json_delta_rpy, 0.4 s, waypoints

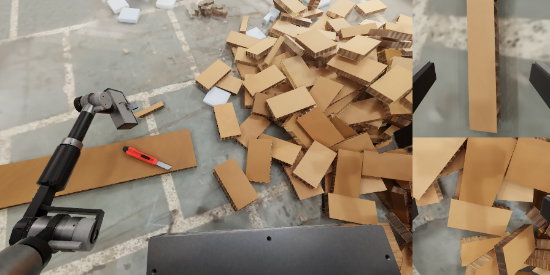R 388 -431 314, 1 -3 -100, 0 -100 3, 82. L 696 415 66, 43 -24 -87, -86 -42 -30, 62. Camera 230 137 822, 40 -4 -92, -5 -100 2

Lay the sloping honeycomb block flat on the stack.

{"right": {"position": {"x": 52.6, "y": 108.1, "z": -79.3}, "rotation": {"roll": 3.7, "pitch": -11.7, "yaw": -1.0}}, "left": {"position": {"x": 2.5, "y": 4.2, "z": 0.1}, "rotation": {"roll": -0.6, "pitch": 0.4, "yaw": 1.7}}}
